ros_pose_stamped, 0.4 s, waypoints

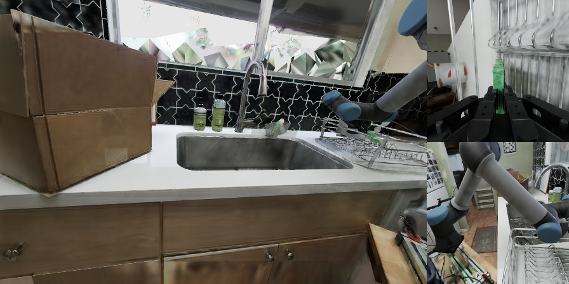R 656 -215 347, -6 -84 -53, 3 53 -85, 6. Camera -173 650 511, 94 -7 -33, -4 -99 10
pose: {position: {x: 0.6562, y: -0.2152, z: 0.3466}, orientation: {x: -0.025, y: -0.875, z: 0.483, w: 0.018}}
gripper: {position: 0.0058}

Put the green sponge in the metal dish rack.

pose: {position: {x: 0.6558, y: -0.2164, z: 0.3410}, orientation: {x: -0.029, y: -0.875, z: 0.483, w: 0.017}}
gripper: {position: 0.0046}
